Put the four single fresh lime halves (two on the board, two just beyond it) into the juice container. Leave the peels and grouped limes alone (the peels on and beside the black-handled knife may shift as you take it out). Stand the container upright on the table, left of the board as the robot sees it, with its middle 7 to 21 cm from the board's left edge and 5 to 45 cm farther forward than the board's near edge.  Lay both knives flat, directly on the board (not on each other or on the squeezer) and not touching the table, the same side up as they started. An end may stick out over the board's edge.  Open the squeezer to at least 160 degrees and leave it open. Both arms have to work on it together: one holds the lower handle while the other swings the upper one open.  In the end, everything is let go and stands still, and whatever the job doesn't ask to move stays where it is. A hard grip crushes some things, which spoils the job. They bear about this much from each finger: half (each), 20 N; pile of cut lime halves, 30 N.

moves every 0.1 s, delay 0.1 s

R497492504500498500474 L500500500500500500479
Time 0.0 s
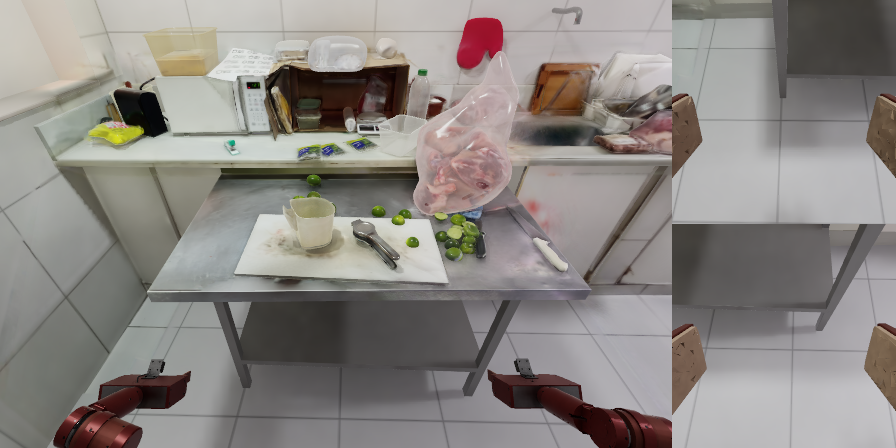C536 R604687354499572569600500501074e610642233 L401690353500573568600500499074e395642232 E500536

R496483509500496500474 L498501499500500500480
R492468516500493500492 L498501499500500500494
R487456521499490500500
R484444527499487500500
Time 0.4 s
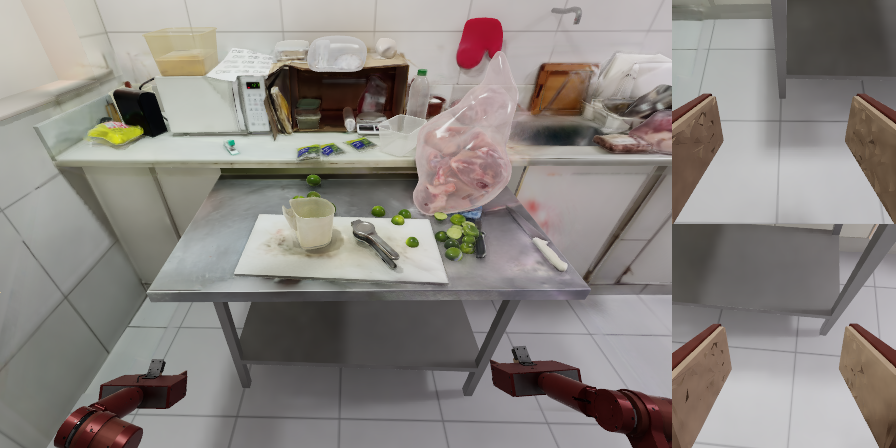C536 R600676359492574567599500512049e612639242 L401689353500573568600500499054e395642232 E500536

R482435532500485500500
R480431533500485500500
R480432532499485500500
R483438530500487500500
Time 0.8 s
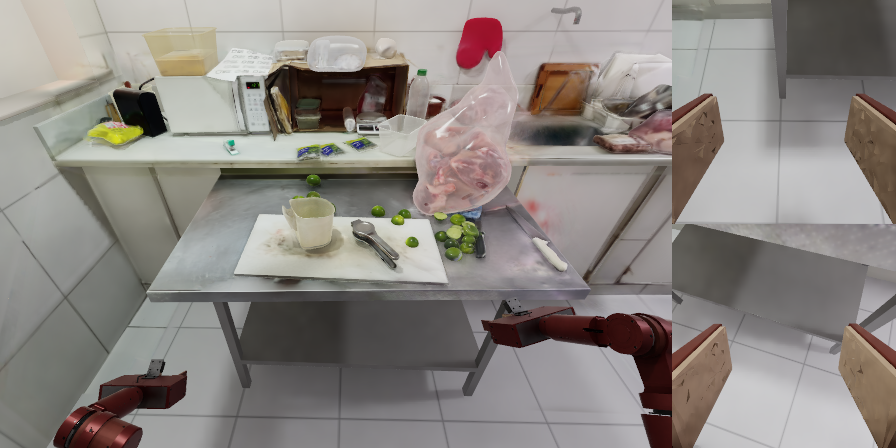C536 R591649371477576561594500535049e614630263 L401690353500573568600500499054e395642232 E500536

R485446525499489500500
R490462518500492500500
R493475513500495500500
R497488507
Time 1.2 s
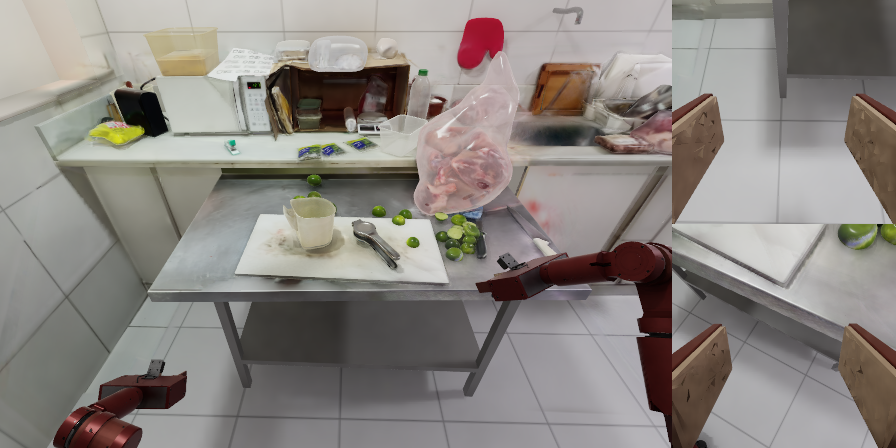C536 R587633378470577556588500547049e614620279 L401690353500573568600500499054e395642232 E500536

R500495503
R501499502e496501500
R501499502e496501500
R500498502
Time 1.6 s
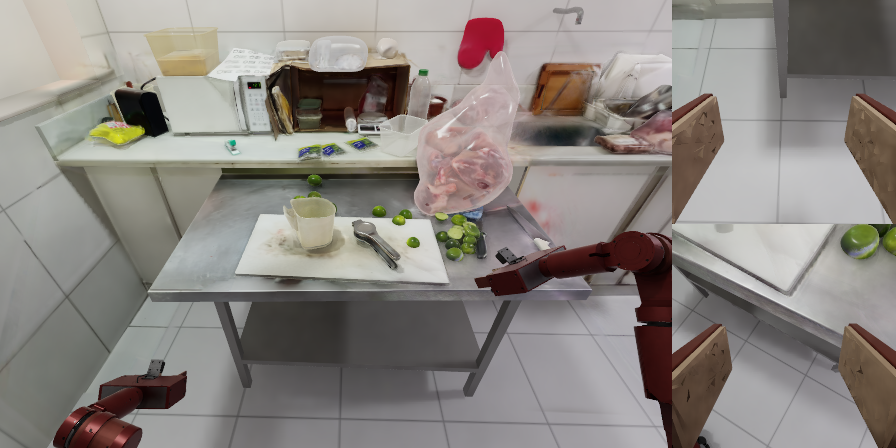C536 R586631379470577556588499548049e613618281 L401690353500573568600500499054e395642232 E500536

R500498502
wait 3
L504499502e500500502
L514494507500502498500e501499508
L529487515501505496500e502498515
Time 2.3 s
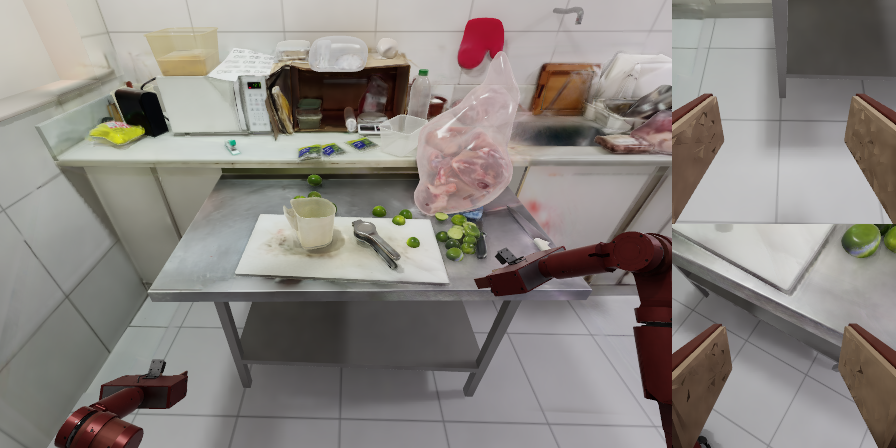C536 R586631379470577556588500548049e613618281 L403689354502573568600499498054e395641234 E500536

L543480521502507494500e503496521
L555474524502509492500e503494527
L566468525502512492500e504491533
L575462523502514492500e505488538
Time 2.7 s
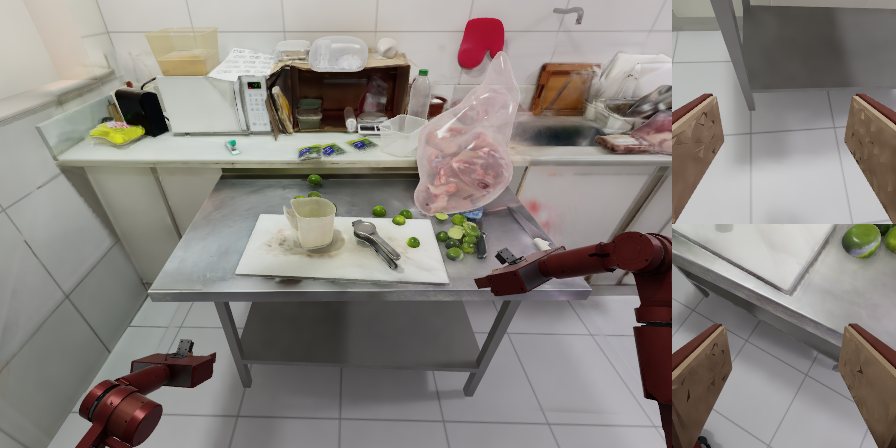C536 R586631379470577556588500548049e613618281 L426678364519570568598489484054e396638246 E500536

L581457520502515491500e506485541
L585454514501517492500e507480544
L587452505500519494500e508476547
L584452497499520496500e509471547
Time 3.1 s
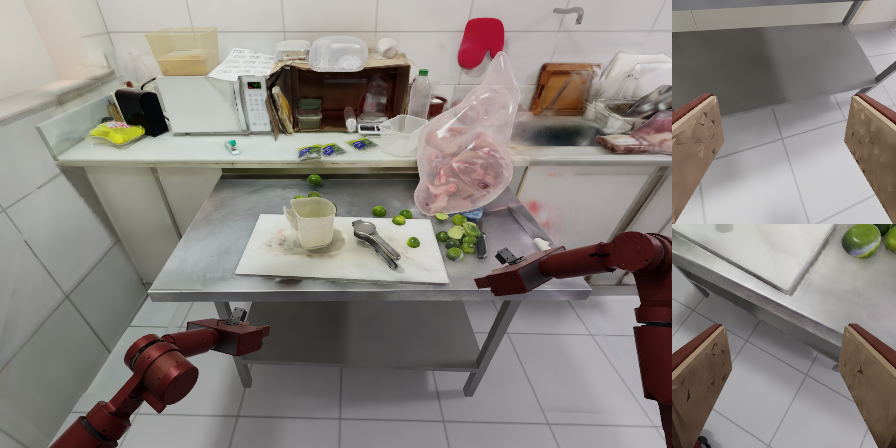C536 R586631379470577556588500548049e613618281 L463659370544566561589478459054e399630264 E500536

L581454490498520498500e510466548
L573458482498520501500e510461546
L564464476498520504500e510457544
L553473471496518506500e511454540
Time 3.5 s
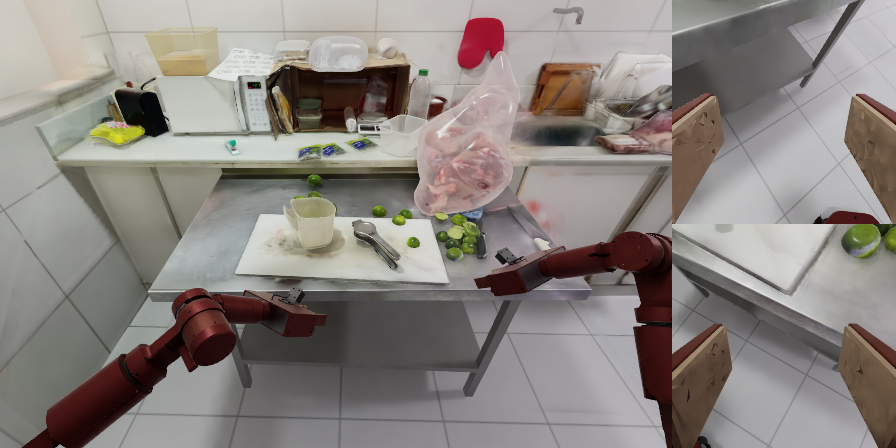C536 R586631379470577556588500548049e613618281 L496642361559569542572477435054e404614283 E500536

L541479469495516509500e512451536
L529485471495514511500e512449532
L518489473495513513500e512447528
L506493476495510514500e511446523
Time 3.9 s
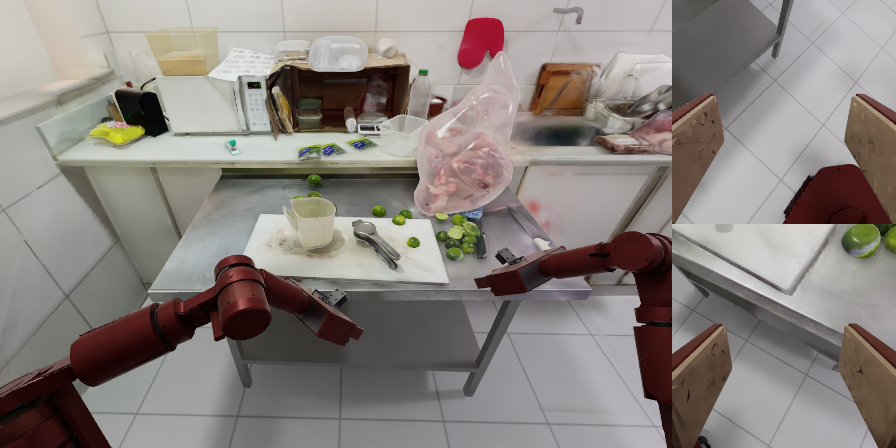C536 R586631379470577556588500548049e613618281 L509636348554581522560481422054e408593297 E500536

L496495481496507515500e510447518
L488496486496504515500e511449514
L483496490496502515500e510452509
L479495495497500514500e510454506
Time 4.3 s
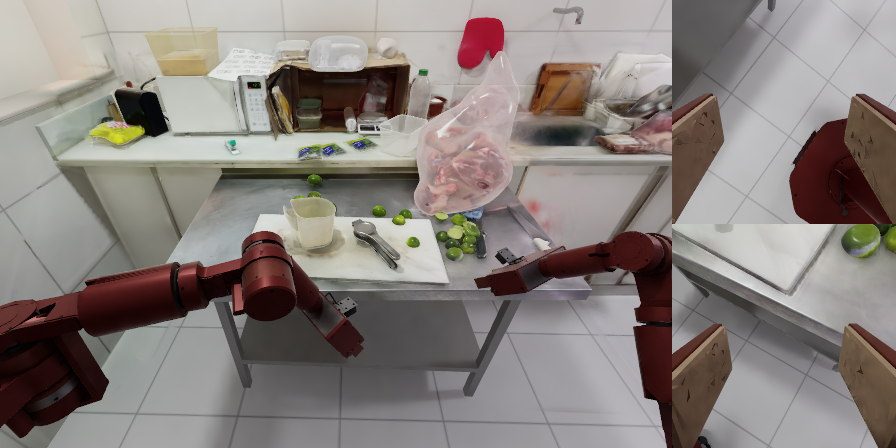C536 R586631379470577556588500548049e613618281 L506635341538591513557488419054e413574303 E500536

L478494497497498512500e508459503
L477492500498497512500e508463501
L478492501498497510500e508468499
L481492501499497508500e505473499
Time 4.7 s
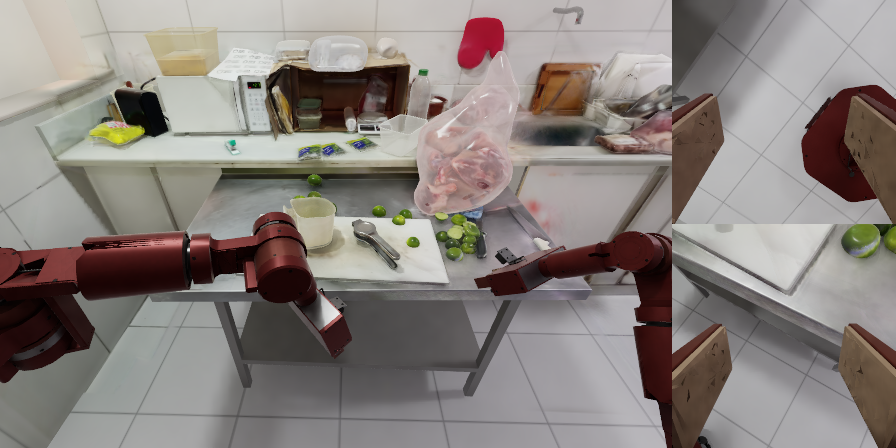C536 R586631379470577556588500548049e613618281 L495633340518598510561496421054e417556304 E500536

L485493502499497506500e504479498
L489495502499497504500e503486498
L493497501e502492499
L498499501e501497500
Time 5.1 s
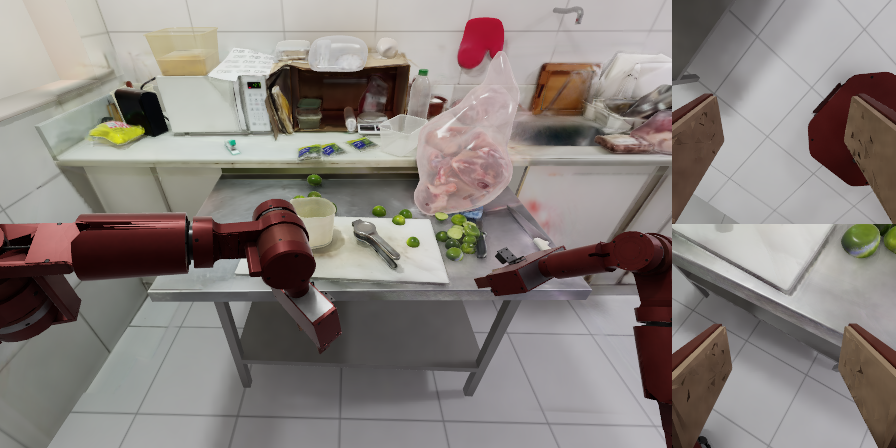C536 R586631379470577556588500548049e613618281 L490631340511599509564500423054e418549304 E500536

hold
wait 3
B505501497
B510502494
B515502492
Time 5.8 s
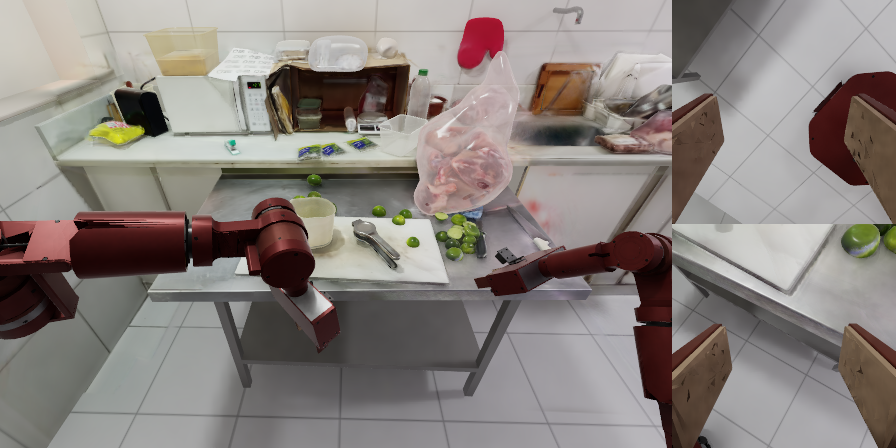C536 R586631379470577556588500547049e613618281 L490631341511599509564500423054e418548305 E500536

B518503490
B519503490
B519503490
B519503490
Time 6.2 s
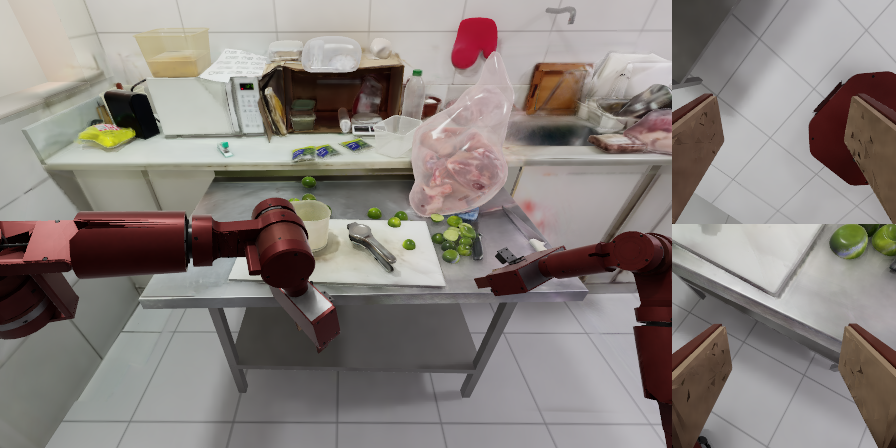C536 R589632379470577556588500548049e616619281 L494632341511599509565500424054e422549304 E500536

B519503490
B519503490
B519504490
B519504489
